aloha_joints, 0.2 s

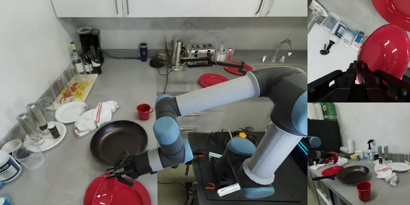R joints -177 -89 109 -2 84 -32, 572 189 208, 94 16 -30, -29 83 -48, 6. Camera 408 510 801, 2 -78 -62, -100 -2 0
[-3.093, -1.554, 1.900, -0.042, 1.462, -0.565, 0.07]

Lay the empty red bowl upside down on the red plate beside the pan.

[-3.048, -1.574, 2.022, -0.269, 1.517, -0.820, 0.00]
